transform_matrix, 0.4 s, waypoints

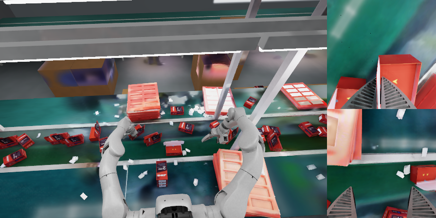R 557 -363 200, 10 25 -96, 0 97 25, 118. L 724 260 101, 31 -8 -95, 78 59 21, 3. Camera -107 34 1324, 68 -3 -73, -6 -100 -2
right matrix: -0.995 -0.001 0.102 0.557 0.025 0.969 0.247 -0.363 -0.099 0.248 -0.964 0.200; gripper: 0.118
left matrix: -0.543 0.779 0.314 0.724 0.802 0.591 -0.080 0.260 -0.248 0.208 -0.946 0.101; gripper: 0.003

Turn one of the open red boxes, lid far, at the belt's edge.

right matrix: -0.995 -0.002 0.103 0.557 0.024 0.968 0.248 -0.363 -0.100 0.249 -0.963 0.200
left matrix: -0.757 0.562 0.334 0.697 0.587 0.809 -0.032 0.270 -0.288 0.172 -0.942 0.094; gripper: 0.000
